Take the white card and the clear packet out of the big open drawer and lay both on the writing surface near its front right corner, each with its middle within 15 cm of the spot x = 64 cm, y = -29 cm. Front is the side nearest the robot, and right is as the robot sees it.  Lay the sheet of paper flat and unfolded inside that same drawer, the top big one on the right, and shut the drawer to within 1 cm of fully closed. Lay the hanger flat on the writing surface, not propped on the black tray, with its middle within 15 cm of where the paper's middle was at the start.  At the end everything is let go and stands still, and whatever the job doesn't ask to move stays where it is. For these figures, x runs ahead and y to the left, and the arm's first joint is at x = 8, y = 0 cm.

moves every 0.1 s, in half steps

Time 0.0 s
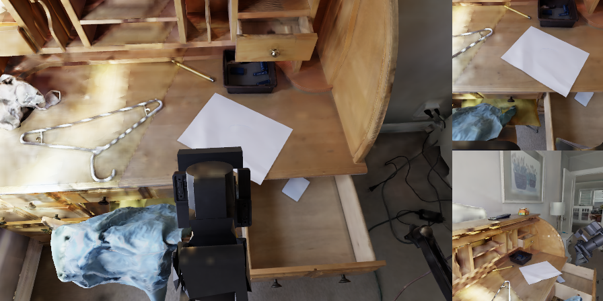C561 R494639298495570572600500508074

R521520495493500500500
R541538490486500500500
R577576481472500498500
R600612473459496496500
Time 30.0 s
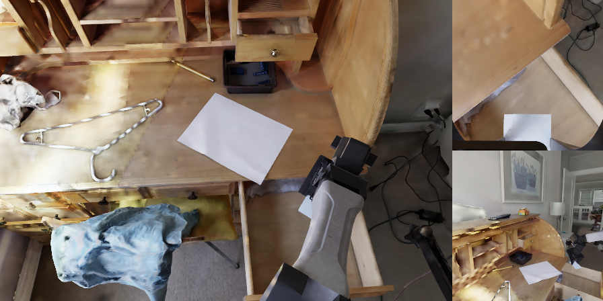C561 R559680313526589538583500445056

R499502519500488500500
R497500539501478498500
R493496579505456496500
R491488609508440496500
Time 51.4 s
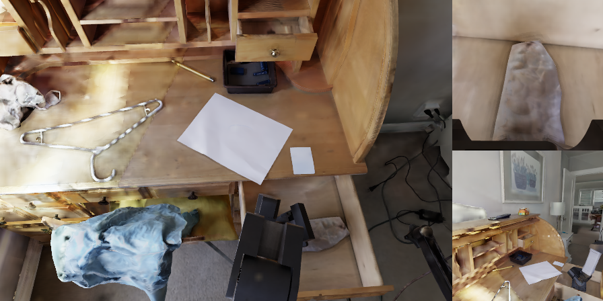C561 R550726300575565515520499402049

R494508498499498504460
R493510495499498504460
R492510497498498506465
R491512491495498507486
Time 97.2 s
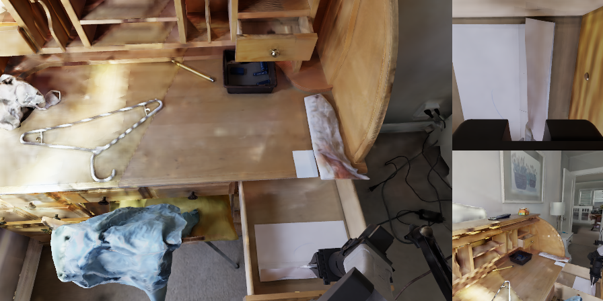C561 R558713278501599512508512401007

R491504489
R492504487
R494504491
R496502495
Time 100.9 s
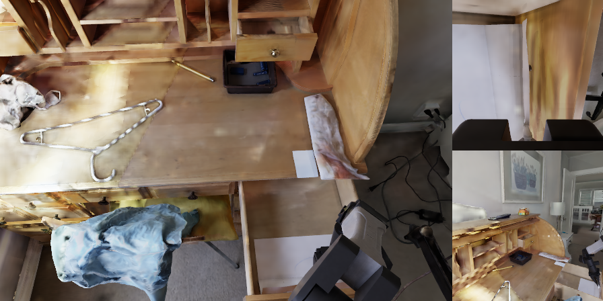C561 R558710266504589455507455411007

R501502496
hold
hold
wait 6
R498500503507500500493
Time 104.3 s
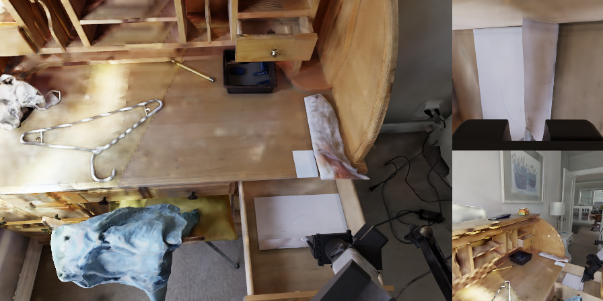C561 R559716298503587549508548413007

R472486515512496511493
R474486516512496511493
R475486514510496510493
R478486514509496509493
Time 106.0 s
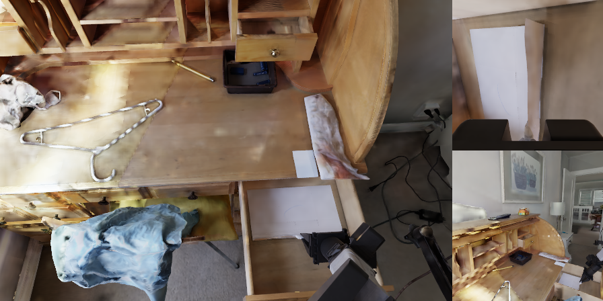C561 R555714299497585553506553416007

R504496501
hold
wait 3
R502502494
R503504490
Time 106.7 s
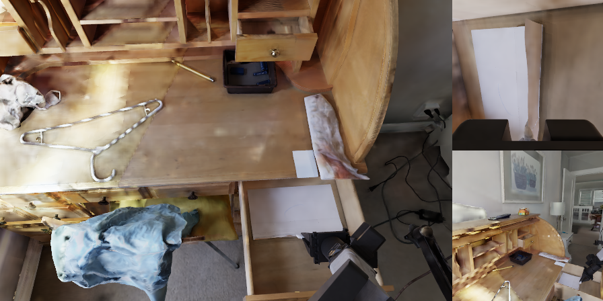C561 R555714300498585553507553416007

R502510480
R499514470497500500493
R497520463493500503493
R503522461492502501493
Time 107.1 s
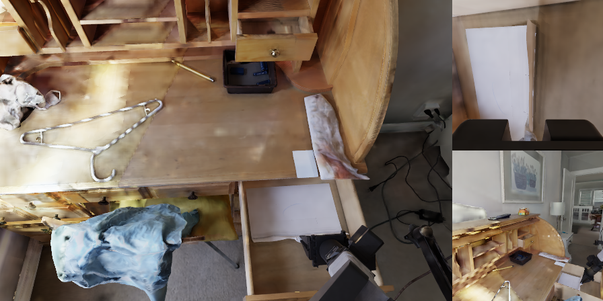C561 R554715297498585553508553415007

R507526459487502501493
R506532457484502501493
R502538460480502501493
R502544460477502501493
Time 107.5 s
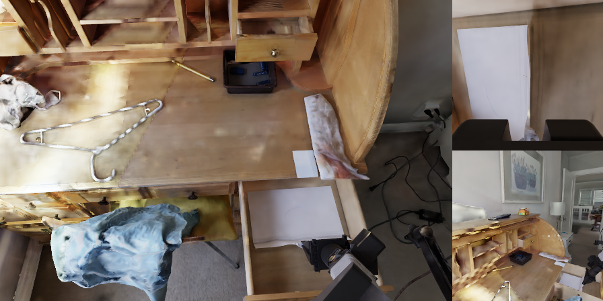C561 R555717294499588548508548413007

R501550461473502503493
R502554462472502502493
R503558465472500502493
R504560463473502500493
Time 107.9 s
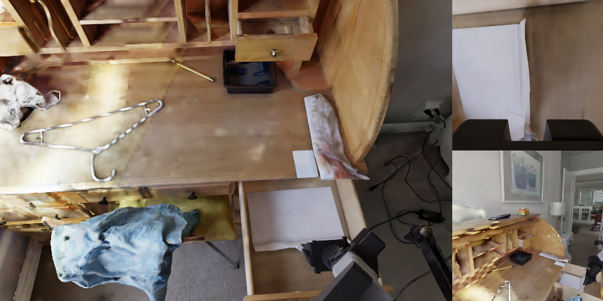C561 R555718292498590543507543410007

R505558465476502500493
R504556466478502499493
R504552471481502499492
R505546476483502500492
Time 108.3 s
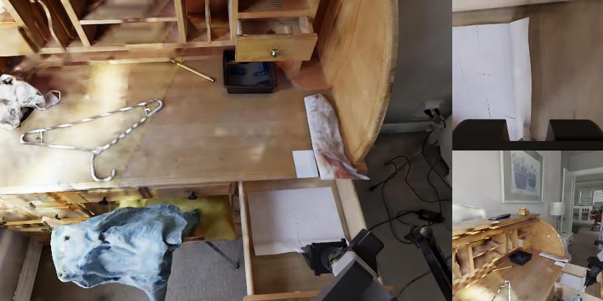C561 R555721290498592538508538408009

R504540481486502500492
R503534482487502501492
R501524488492502501491
R501508498
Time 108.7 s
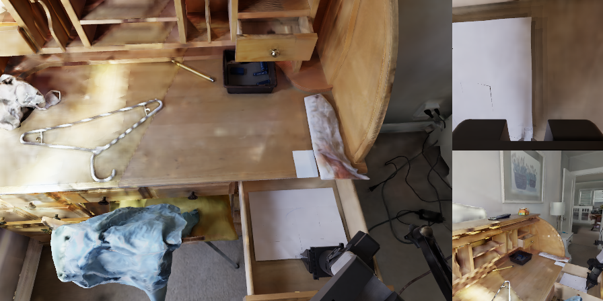C561 R556726287500595531507531405008

R501498506
R501496506
R498498503
R494498501
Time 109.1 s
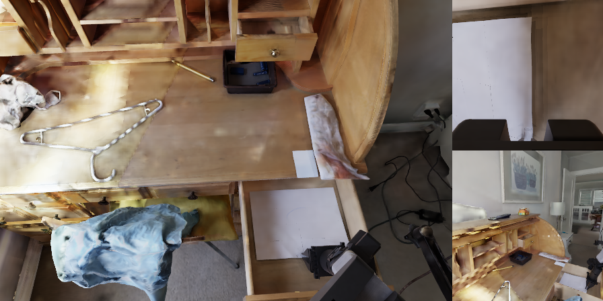C561 R556726287500595532507532405008

R494498501
R494498501
R494498501
hold
hold
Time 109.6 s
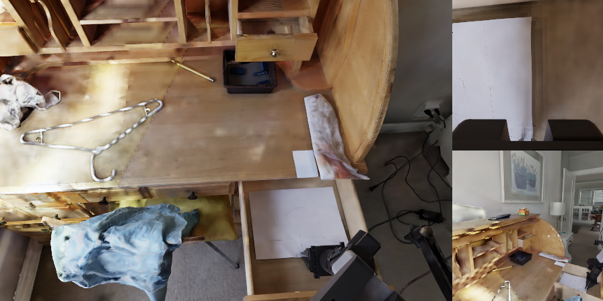C561 R556726288499595533507533406008

hold
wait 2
R498500499500500500514
R498500499500500500514
R498502499500500500513
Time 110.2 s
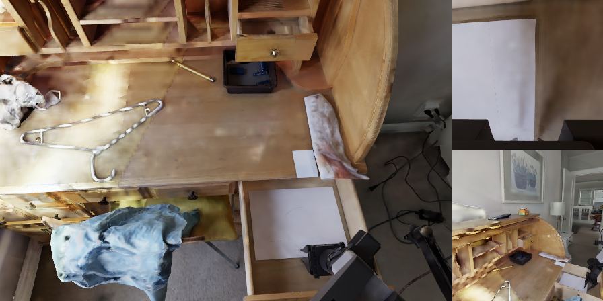C561 R556726288499594533507533406023

hold
hold
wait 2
R496484499496500499500
R493468500493500500500
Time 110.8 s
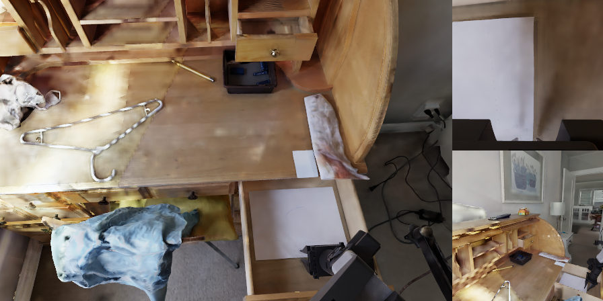C561 R555726286497595531506531405022

R485436497487500498500
R491402506484500491500
R488378504487500484492
R487376498488502479492
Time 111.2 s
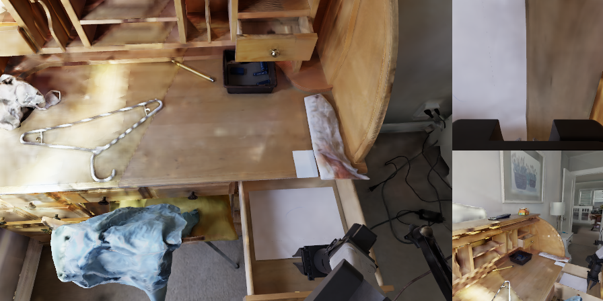C561 R547714283492598520508520402014

R473382476487504481494
R455396453483504486500
R453418435483504490500
R462432429485504490500
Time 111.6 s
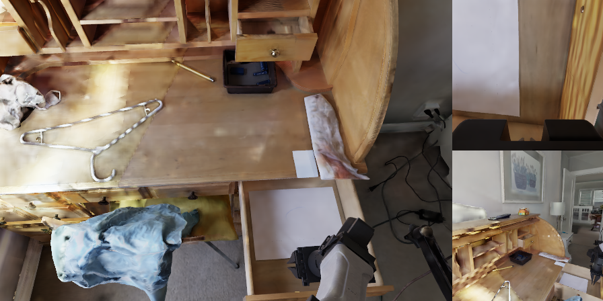C561 R539697275496599511509512401008

R485456418490504490500
R500474407494504491500
R513492392497502493492
R520502382497500493492
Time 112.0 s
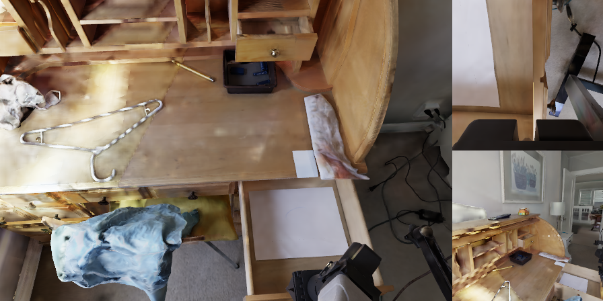C561 R537694260497600509505509401000

R519502401500496493500
R517500424501492491500
R514496456501490491500
R509496477500492493500
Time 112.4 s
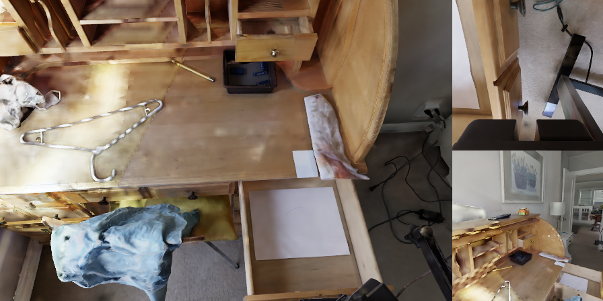C561 R539695249497600509506509401000

R507496490500494493500
R507494493501498496500
R506494495
R506494495
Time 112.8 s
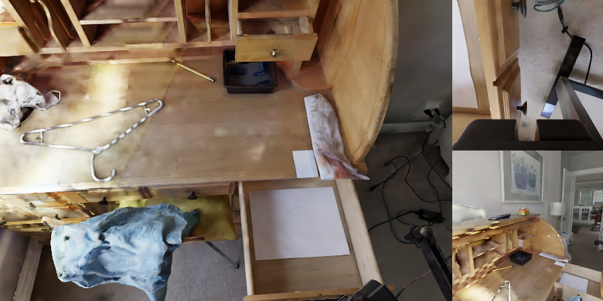C561 R539695249498600509508509401000

R505494496
R503496495
R501500496
R501502496
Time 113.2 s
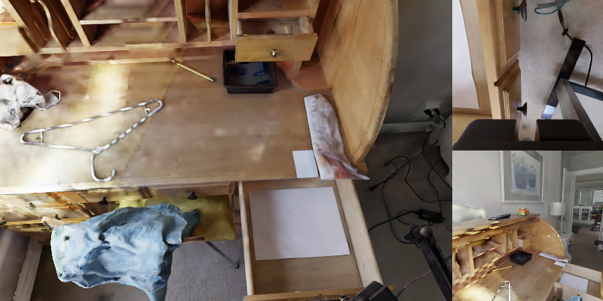C561 R540694249499600510508510401000

hold
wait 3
R496518502503500500500
R493536503
R486554510509500501500
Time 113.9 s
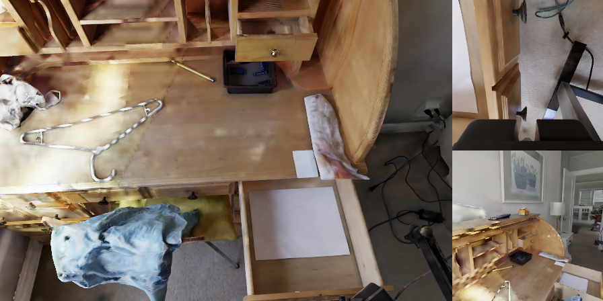C561 R540697249503599511508511401000

R481566516511500505500
R474556530512498511500
R470540545515498513500
R477522577525500510500
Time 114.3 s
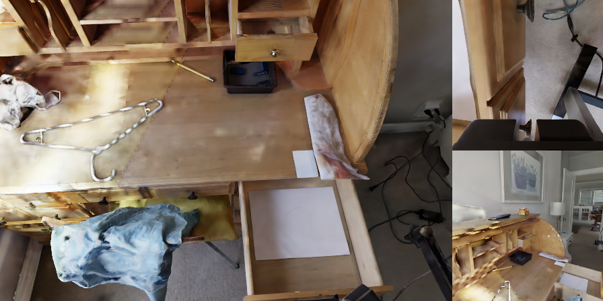C561 R540705253504598518509518402000

R476514600531500512500
R469512623538502515500
R466512648546500518500
R466514659548502519500
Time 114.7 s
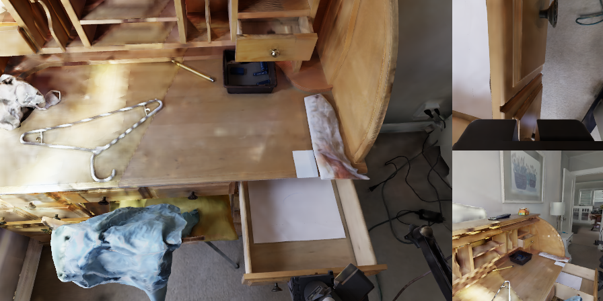C561 R540707270505593537512536408000

R463510655545502522500
R465502657545502522500
R467492665551500521500
R467486668551498521500
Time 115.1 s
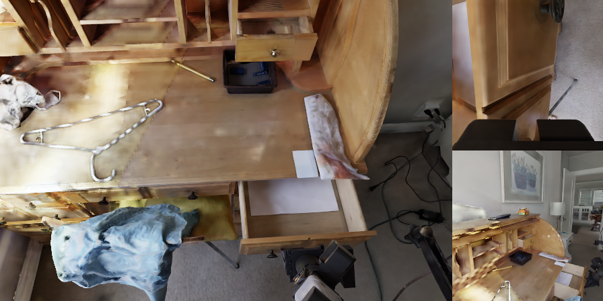C561 R539710292504581558511557419000

R468486663548498522500
R469486655544498521500
R469484652544496521500
R470484643539496521500
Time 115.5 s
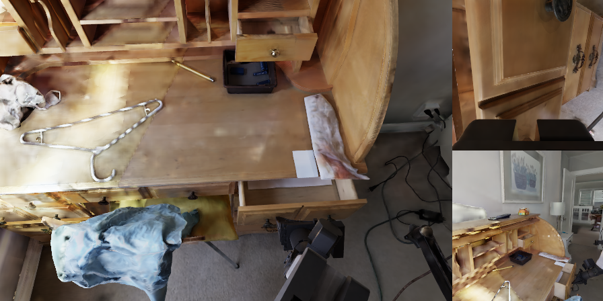C561 R537710314502566575510575434000

R471484634536496518500
R473484614527496517500
R475484598521496515500
R476484579515496513500
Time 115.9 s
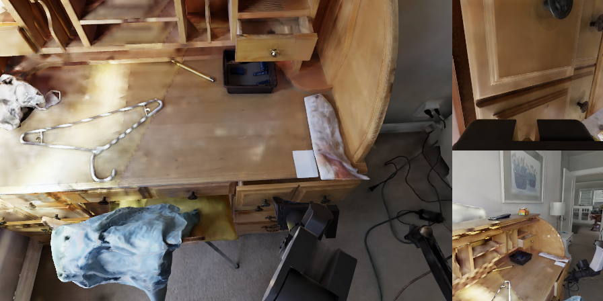C561 R536710328501557582507582443000

R478484570512494511500
R477484560510494507500
R478482555508494506500
R479484547508494506500
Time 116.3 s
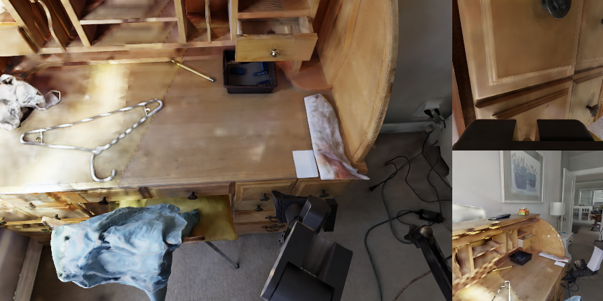C561 R536710332500556583506583444000

R479484539508494506500
R479484537508494506500
R479484537508494506500
R479484537508494506500
R479484537508494506500
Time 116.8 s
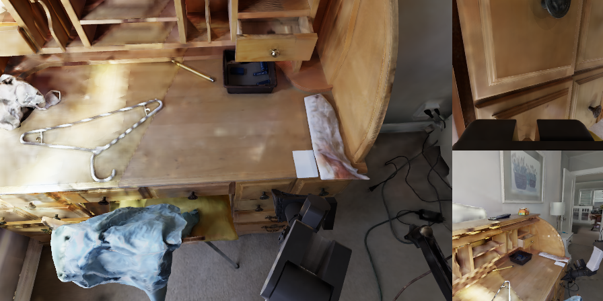C561 R536710333500556583505583445000

R481484531508494506500
R482486519507494505500
R486490510505494503500
R490494503
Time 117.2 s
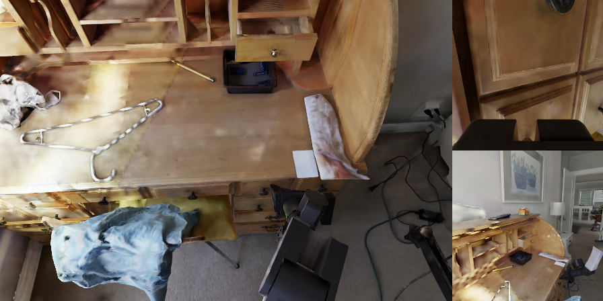C561 R535709336499554584505584446000

R490494503
R490494503
R490494503
R490496503
R490496503
R490494503
R490496503
R490494503
R490494503
R491494509
R490494515
R491494513
R491494513
R491494513
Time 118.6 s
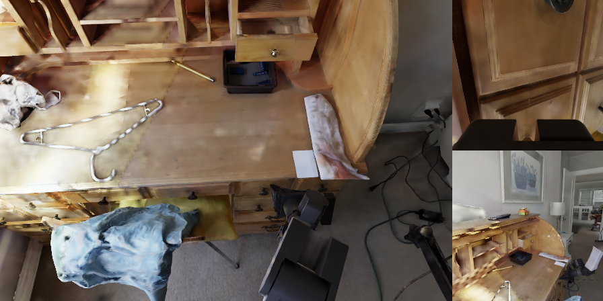C561 R535709336498554584504584446000

R491494513
R491494513
R491494513
R491494513
R491494513
R491494513
R491494513
R491494513
R491494513
R491494513
R489488495498496499500
R489484475494494498500
R484466442485492494500
R490446414479490485500
R494416412479486471500
